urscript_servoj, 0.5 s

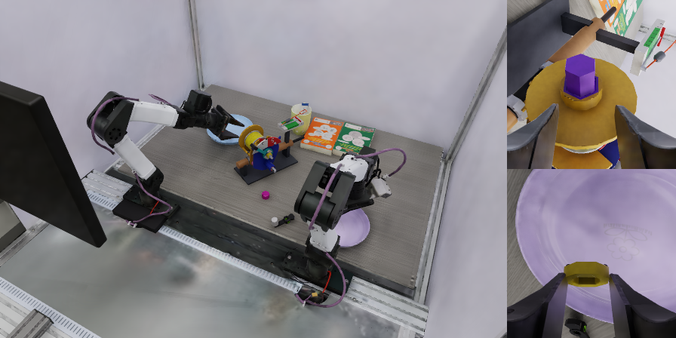R joints -7 69 41 -45 -1 47, 223 -302 76, 31 -3 -95, -77 -60 -23, 32. L joints -16 70 36 3 11 -83, 331 137 164, 75 -43 -50, 44 -25 86, 39. Camera -623 -412 1006, 65 33 -69, 45 -89 0
servoj([-0.1278, 1.2049, 0.7243, -0.7836, -0.0150, 0.8209]) # right
rq_move(160) # right
servoj([-0.2830, 1.2300, 0.6296, 0.0575, 0.1971, -1.4488]) # left
rq_move(139) # left

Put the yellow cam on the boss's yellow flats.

servoj([0.0810, 0.9812, 0.5839, -0.5365, -0.0766, 0.6647]) # right
rq_move(255) # right
